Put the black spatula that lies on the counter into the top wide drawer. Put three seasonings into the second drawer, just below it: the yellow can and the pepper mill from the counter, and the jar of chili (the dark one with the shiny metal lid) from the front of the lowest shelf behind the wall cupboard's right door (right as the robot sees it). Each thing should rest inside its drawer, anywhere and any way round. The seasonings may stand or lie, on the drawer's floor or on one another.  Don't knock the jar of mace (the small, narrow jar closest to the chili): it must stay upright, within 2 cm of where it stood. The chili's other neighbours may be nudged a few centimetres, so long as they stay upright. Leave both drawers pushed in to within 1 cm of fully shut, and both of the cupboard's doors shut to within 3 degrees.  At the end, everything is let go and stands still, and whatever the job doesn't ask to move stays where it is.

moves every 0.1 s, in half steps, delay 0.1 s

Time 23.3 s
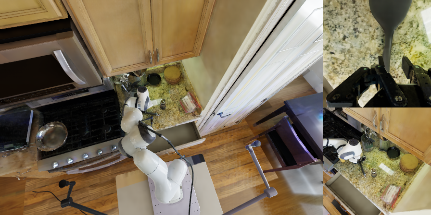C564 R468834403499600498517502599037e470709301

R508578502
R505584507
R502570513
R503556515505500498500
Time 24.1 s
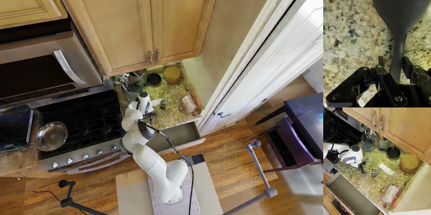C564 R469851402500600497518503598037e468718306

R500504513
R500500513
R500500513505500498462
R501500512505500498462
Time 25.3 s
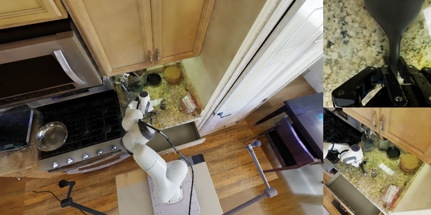C564 R469847406500600502518499598021e469716306

R520400445494500499490
R514432444492500498490
R511462449492500498490
R512482456491500495490
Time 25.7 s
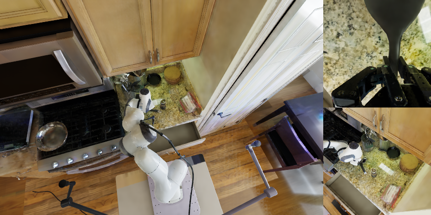C564 R471835404498600503518497598021e472708302

R513488462491500495490
R511486465493500496490
R508484472495502497490
R503482481
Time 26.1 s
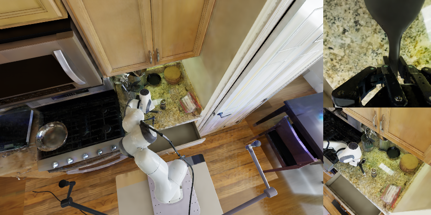C564 R472835401500600501516499599021e472706300

R499486488
R499492497
R500500500
R501504503
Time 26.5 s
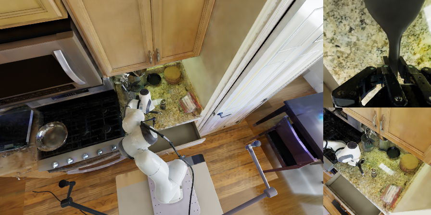C564 R472832399500600500518500598021e473704299

R500506504
R500506504
R499504506
R499504506
R499504506
R499504506
R499504506
R523502487501494498490
R546498468501490498490
R567494449500484500490
R557490455502486501490
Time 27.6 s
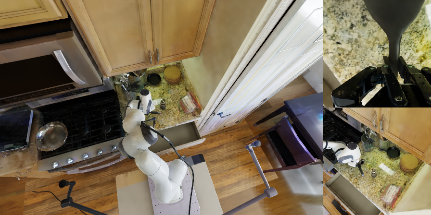C564 R475833397501600499517501599021e473703298

R557480447503484504490
R558474440503482506490
R567474431503478506490
R550476443503482506490
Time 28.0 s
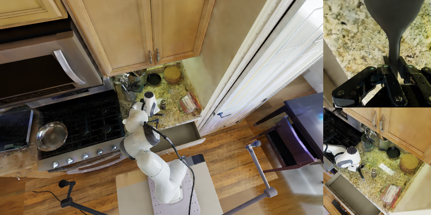C564 R485833391503600498512501599021e476699297

R553478437502482505490
R557480435504480505490
R567484429504478505490
R572488423504476505490
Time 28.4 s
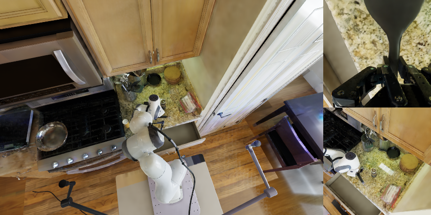C564 R493832384502600498505502600021e481694294

R574490419502476505490
R574492419503476506490
R551490441503482506490
R551494441503482506490
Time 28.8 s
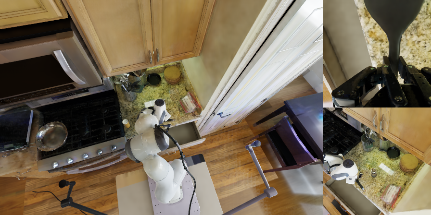C564 R504833374503600498496502600021e487689291

R553498442503480506490
R564504434504478505490
R571510429504476505490
R573514425504476505490
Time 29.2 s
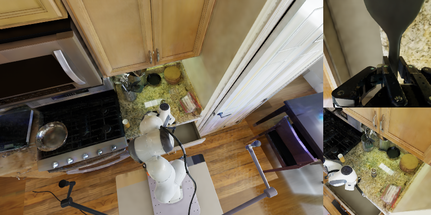C564 R513834367503600498489502599021e492686290

R570516426503476506490
R544508446505482507490
R539516451505484507490
R538524452507484508490
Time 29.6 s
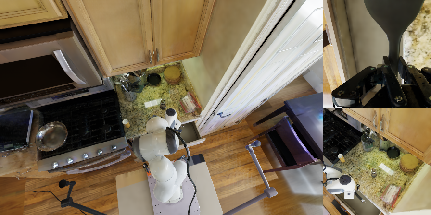C564 R524837357503600497480504598021e497684290

R546536447506482505490
R541556456507486504490
R535574468505490503490
R527590478504492500490
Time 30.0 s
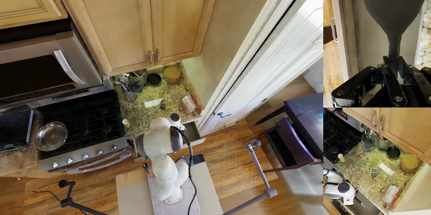C564 R528843351499600499474501597021e501685294

R524604488502492496490
R520610497500494496490
R519614503500496496490
R517616507503496495490
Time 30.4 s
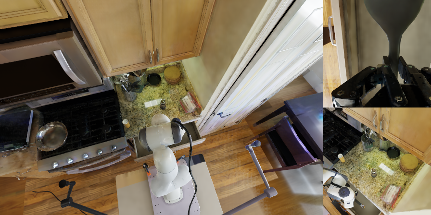C564 R529855348498600499472501596021e503693304

R519618508503498495490
R518618505
R521586504
R519584503
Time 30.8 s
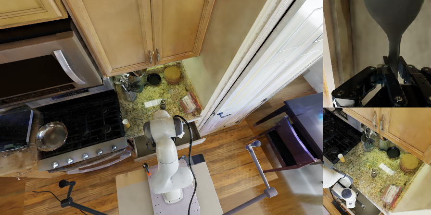C564 R529870348498600499472500596021e506704317

R519578503501498494490
R515574501503498495490
R516570499501498494490
R518558496501498494490
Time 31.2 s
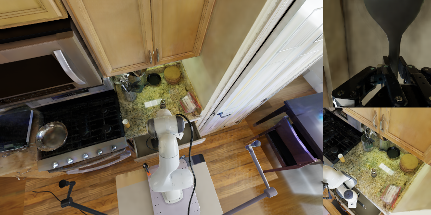C564 R529881349498600499472500596020e510714324

R519550494501498494490
R517540493501498494490
R516534495501496494490
R515524492499496493490
